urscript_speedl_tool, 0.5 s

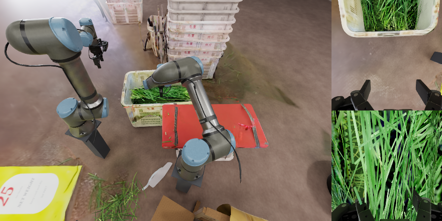R -39 1065 1027, -1 100 -1, 6 -1 -100, 73. L -492 722 1011, 0 100 0, 4 0 -100, 88. Camera 1305, 0 79 62, 100 0 0

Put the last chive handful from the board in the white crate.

speedl(in_tool([0.000, 0.000, 0.064, 0.00, 0.00, 0.00]), a=5) # right
rq_move(44) # right
speedl(in_tool([0.000, 0.000, 0.000, 0.00, 0.00, 0.00]), a=5) # left
rq_move(0) # left
